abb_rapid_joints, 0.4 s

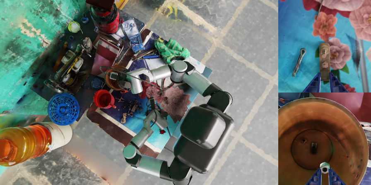R joints -79 -29 49 -69 -45 84 -58, 571 -89 170, 49 -2 -87, 28 -94 18, 12. L joints -71 34 -85 -115 48 73 34, 259 -11 17, 17 -20 -97, -75 -66 0, 15. Camera 328 72 1501, 6 -10 -99, -85 -52 0
T_ROB_R: MoveAbsJ [-78.8,-28.9,48.7,-69.4,-45.4,84.1,-57.9], vmax, fine, tool0;
T_ROB_R: g_MoveTo 12.1;
T_ROB_L: MoveAbsJ [-70.5,33.6,-85.2,-115.2,48.4,72.9,34.3], vmax, fine, tool0;
T_ROB_L: g_MoveTo 14.6;

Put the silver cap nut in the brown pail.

T_ROB_R: MoveAbsJ [-78.1,-19.0,50.2,-44.1,-41.5,66.1,-61.3], vmax, fine, tool0;
T_ROB_R: g_MoveTo 0.0;
T_ROB_L: MoveAbsJ [-70.5,33.7,-85.3,-115.6,48.3,72.8,34.5], vmax, fine, tool0;
T_ROB_L: g_MoveTo 26.5;
